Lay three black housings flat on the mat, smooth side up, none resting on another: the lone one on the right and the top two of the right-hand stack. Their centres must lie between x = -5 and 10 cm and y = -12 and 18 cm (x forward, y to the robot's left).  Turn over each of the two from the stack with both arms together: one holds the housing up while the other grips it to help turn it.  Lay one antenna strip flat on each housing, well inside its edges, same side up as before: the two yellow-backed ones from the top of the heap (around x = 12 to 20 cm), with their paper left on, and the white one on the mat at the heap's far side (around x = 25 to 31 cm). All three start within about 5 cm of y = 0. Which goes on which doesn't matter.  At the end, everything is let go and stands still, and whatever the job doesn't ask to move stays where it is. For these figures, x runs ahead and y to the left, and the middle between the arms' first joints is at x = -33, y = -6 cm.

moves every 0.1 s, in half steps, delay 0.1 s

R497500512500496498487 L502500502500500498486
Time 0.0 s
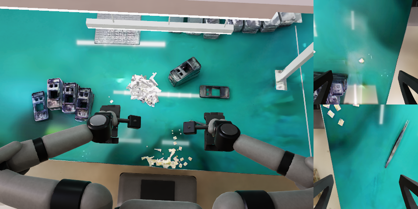C572 R549756304500600496505504600089e602668252 L458755310499600497498497400089e402667261

R489502523502494498486 L502500504502500496486
R485502525502492498493 L502500504500500496493
R483502523502492498500 L498504502500500496500
R485504527502490498500e484494529 L500504502500500496500e504480498
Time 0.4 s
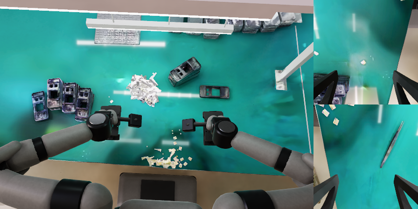C572 R549756307502600496503503600075e601668254 L460754311502600497497497400075e402666261

R483504527502490498500e482492531 L496504504502500496500e506476498
R482498533504490496500 L501494512504502496500
R478498535504488496500 L505492516506502494500
R479504527500488498500 L502500508
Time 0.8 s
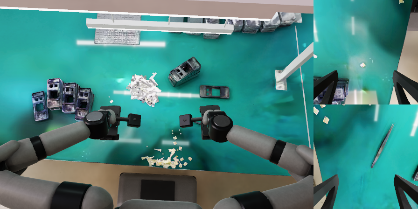C572 R547757313505600498497502600075e598668259 L460755311506600496497497400075e402664261

R483504523500490498500 L496500506502500496500
R485502525502492498500 L496502506
R483502527502490498500 L496502504500498496500e504484498
R481504527502490496500 L498504504500498494500e506484498
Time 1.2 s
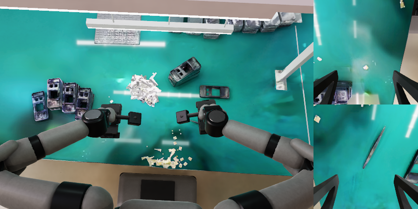C572 R545757319508600499491501600075e595669264 L460755312509599496497496400075e402663260

R482502529502490496500 L503496510504500496500
R479502527502490498500 L505494514506502496500
R483504527502490498500 L504500508502502494500
R483504527502490496500 L500500508502500494500
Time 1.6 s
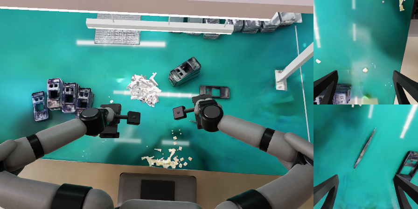C572 R544758324511599501487500599075e593670267 L462754313513599496496497400075e403662260

R483502525502490496500 L498502506
R481502523500490498500 L496504504502498496500
R483504523500490498500 L498504504e502490498
R483502527502490496500 L496502506500500496500e504488498
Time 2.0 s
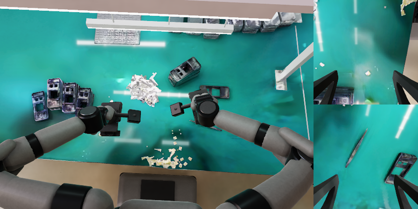C572 R542759329514599502481500598075e589671271 L462755314517599497497497400075e403662260

R480500531502490496500 L498498508502502496500
R480502529502490496500 L505496512504502494500
R481502527502490498500 L502500506502500494500
R482502529502490498500 L500500508
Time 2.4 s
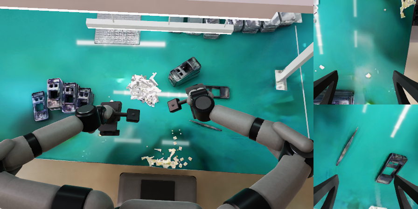C572 R540759335516599504476500597075e587672274 L463754315520598497495498400075e403661260

R483502525502492498500 L496502504502498496500
R481500527502490498500 L498504504
R480498529502490498500 L496504504500498496500
R482496533504490496500 L496502506500500494500
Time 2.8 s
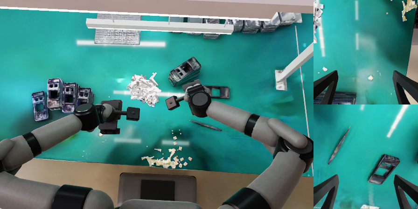C572 R539760339519598506471500596075e584673277 L464754316523597497495498400075e403661260

R478496533504490496500 L498502504502500494500
R478498531502490498500 L496504502500498496500
R480500529502490498500 L496504502500498496500
R482500531502490498500 L496504506502500496500
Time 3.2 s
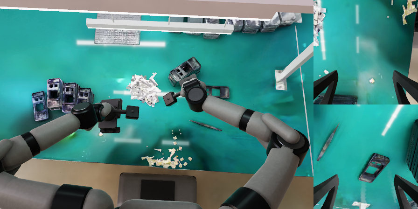C572 R537760345522597509465499594075e580674280 L465754317527596497495498400075e403661260

R481500525502492498500 L498504502500500496500
R479498527502492498500 L496504504500498496500
R479500527502490498500 L496502504500498494500
R478500531502490498500 L496504504
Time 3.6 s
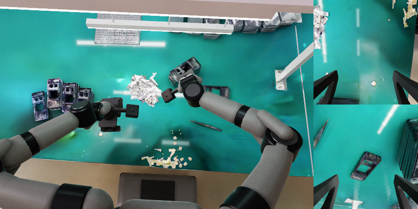C572 R536760350524596511461499592075e577675283 L466754318530595497494499400075e402662260

R478500529502490498500 L494504504502498496500
R478500529502490498500 L498504504502500494500
R480500529502490498500 L496504504
R480500529502492498500 L494504504500498496500
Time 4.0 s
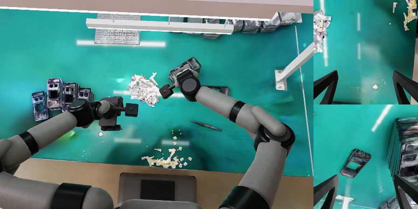C572 R534760357526596514455499589075e573676285 L466754319534594497494499400075e402662260

R479500525502492498500 L496502502
R477502525500492498500 L496504502500498496500
R479504525500492498500 L496504504500498494500
R479504525502492498500 L496504504502500494500
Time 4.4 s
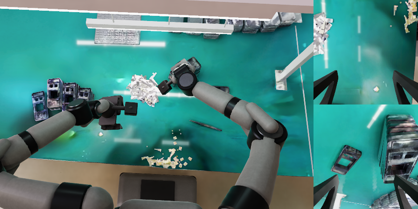C572 R532760362528595517451499587075e569677287 L467753320537593497494499400075e402663260

R479504521502492498500 L494504504
R479504519500492500500 L496504504500498496500
R479504519500492500500 L496502506
R483504519502494500500 L498504502500500496500
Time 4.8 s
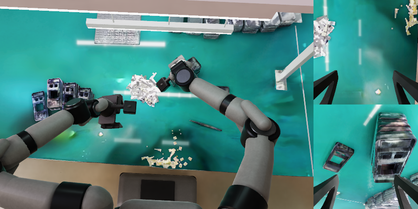C572 R531760367530594519447500585075e565678289 L467753321540592497494499400075e402663260

R483504515502494500500 L498504500
R483502513 L498504500500500498500
R483502511500494500500
R485504511 L500504500500498496500
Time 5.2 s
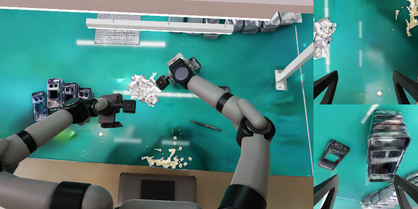C572 R530761369531593520445501584075e563679290 L467753322542591497494500400075e402664260

R484506509 L500504502
R484506509 L498504502502500496500
R484506509500496502500 L498502504
R485506511 L498504504500498496500
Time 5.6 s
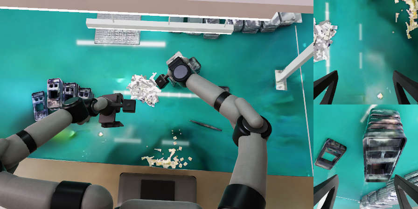C572 R529762371532593520444502583075e561680291 L468753322545589497493500400075e402664260

R485506511502496502500 L496504504
R485506511 L498504502500500496500
R482506509500494502500 L500504502
R484506509 L498504502500500496500
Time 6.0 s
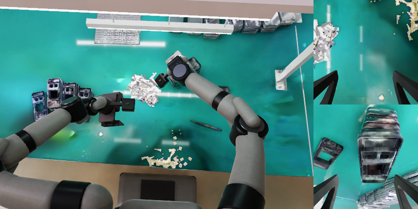C572 R529762373532593521443501582075e559681292 L468753323546589497494500400075e402665260

R484504507
R486506505 L500504500500500496500
R486508505 L500504502500500494500
R488508505 L500504502
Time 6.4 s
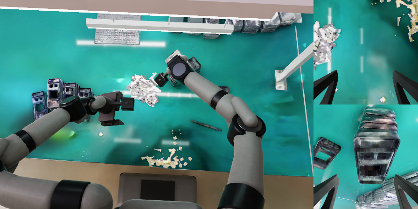C572 R529763374532592521442502582075e558681292 L469753324550587498494501400075e401665260

R486506503 L498504498
R486502501 L500504496
R486502501 L500504498
R488502501 L500504498
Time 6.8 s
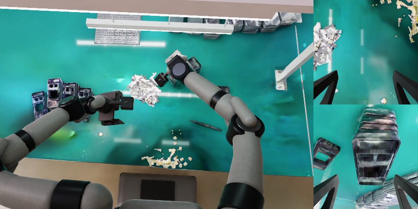C572 R529764374532592521442502582075e558682292 L469753324550587498494500400075e401665260

R488502501 L500502498
R490500501
R494500500
hold
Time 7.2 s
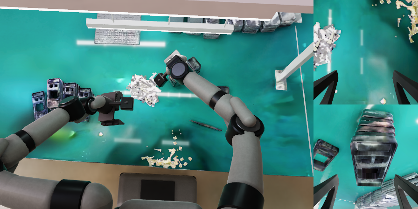C572 R528764375531593521442501581075e557682292 L469754324550586497494500400075e401666260

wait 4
R494506500
R488510501
R484520499500502498500
R486524499
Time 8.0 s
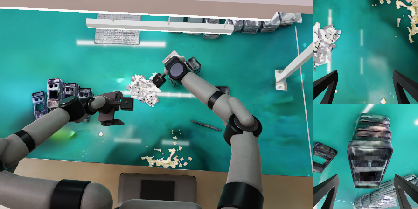C572 R526765375531593521441501581075e556683293 L469754324550586497494500400075e401666260

R490520499
R498518500
R504518502
R504516500
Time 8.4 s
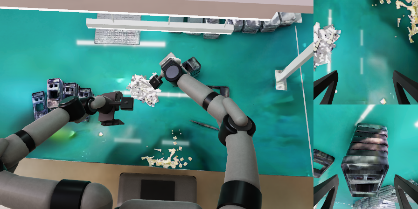C572 R523769374531593521441501581075e553686293 L469754324550586497494500400075e401666260

R502510500
R502504502
R504502502
R504500500502502500472
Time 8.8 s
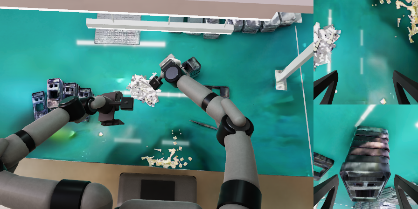C572 R523771374531593521441501581075e552687293 L469754324550586497494500400075e401666260

R504500502502502500472
R508500502500504500484
R506500500500502500493
R504500500500502500493
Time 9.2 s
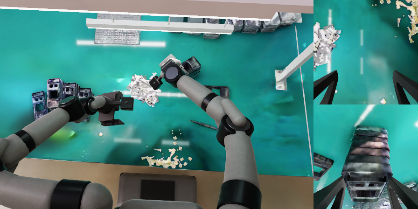C572 R523771375531593522442501581054e552687293 L469754324550586497494500400075e401666260

R502500500500502500493
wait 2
R502496500
R500494500
R502484498
R502476498
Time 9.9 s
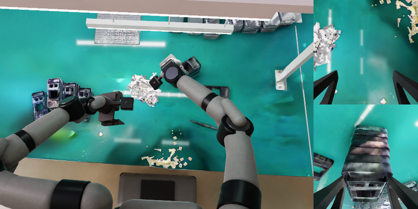C572 R523771374531593521442500582054e553686293 L469754324550586497494500400075e401666260

R506470494
R507468490
R507472486
R508482492
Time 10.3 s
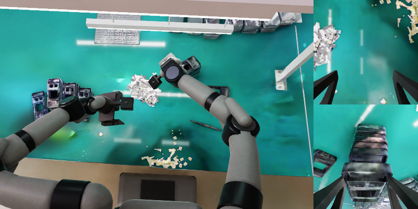C572 R522765372530593521442500582054e556684293 L469754324550586497494500400075e401666260

R507484490500500500490 L502500500500500498500
R505484480498502502490 L504498502500500494500
R507480476496504504490 L504498502500500494500
R507478478498504504504 L502498504500498494500
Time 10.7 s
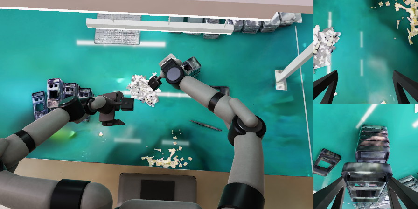C572 R522762370528594521443499582054e559681292 L470754324552585497493500400075e401666260

R509484483
R507488482496504504490 L502498504500498492500
R505488476495506510490 L508496506499498486500
R505484474495506512490 L506498506499498484500
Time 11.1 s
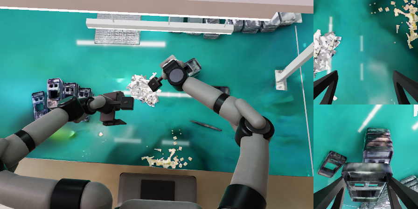C572 R521760365523596518445498584054e564679290 L472753324558581496493500400075e401667260

R505480478497508512504 L506498504499498484500
R503480484499508510500 L504498504499498488500
R501480482499506512490 L506496504499498486500
R499480480497508514490 L508496506499498484500
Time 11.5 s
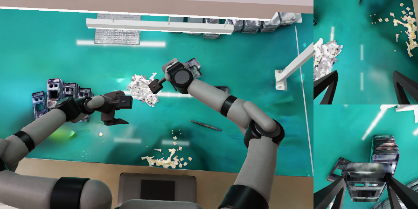C572 R521757360517598514449496586054e569678288 L474752325565576496493501400075e401669261

R501480480497508516490 L508498506499498482500
R501482480497508516504 L510498505499498482500
R501486484497508512500 L508498504497498486500
R499486484497508512490 L514496503497500484500
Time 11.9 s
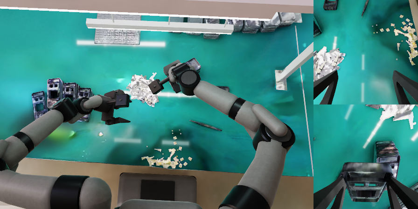C572 R520753356506599511455493589054e575676285 L475752326574567497495501400075e400672261

R493486478495508518490 L520492505499500478500
R491484478495510520490 L522494503499502476500
R499488484497510516504 L516498501497502480500
R495488482495510516500 L518496501497500480500
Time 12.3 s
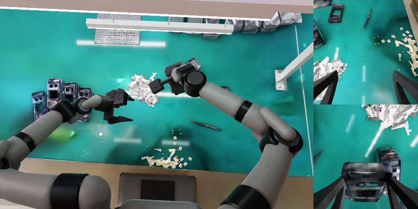C572 R518750352496600508460491591054e578676283 L478750327582557497495501400075e400675262

R489486481493510520490 L522494503499500476500
R487484481495512522490 L524494503499500472500
R495492488497508514504 L516498501497500482500
R497494486495508514500 L516498501497502482500
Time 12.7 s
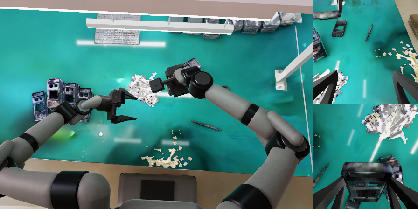C572 R516747348483598505468490594054e582677280 L481749328590543497496501400075e401681263

R491486482495510520490 L518492505499502476500
R489484481495512522490 L522494505497500474500
R497492488497508514504 L516498497497502484500
R495494486495506514500 L516494501499502482500
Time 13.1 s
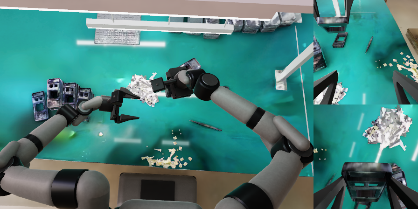C572 R513745345470595503475489596054e586679277 L484748328595530496495501400075e402687264

R489486483495510520490 L518490507499500476500
R487482481495512522490 L522494505497500474500
R497492486495508512504 L518498497497502482500
R497494488495506512500 L516496503499500482500
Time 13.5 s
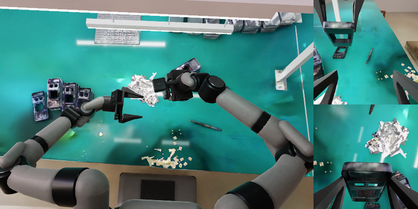C572 R511742341458591501483491598054e590681274 L488747329599514495495500400075e404694265

R489486485495508518490 L516492505499500478500
R489486483495510520490 L520494503499502476500
R495492486495508514490 L518496501499502482500
R497494488497508512504 L514494503499500482500
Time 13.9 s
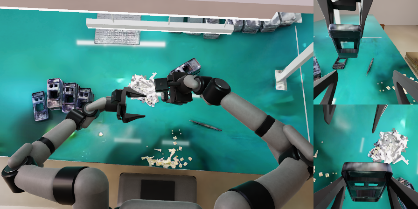C572 R508740338447585500489493599054e592682271 L490746330600501495495500400075e406700266

R493490488497508514500 L514492503499500482500
R493490486497508514490 L514496501499500484500
R495492490497506512490 L514496501499502484500
R495492490497506512504 L510494503499500484500
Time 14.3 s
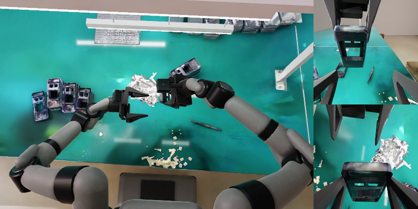C572 R507738336439579501495495600054e594684269 L492745330599490495495501400075e409706266

R496492494499504510500 L510494503499500488500
R496492492498504508490 L510496499499500490500
R494490492498504508490 L506496504499500490500
R494492492498504508504 L506496504499500490500
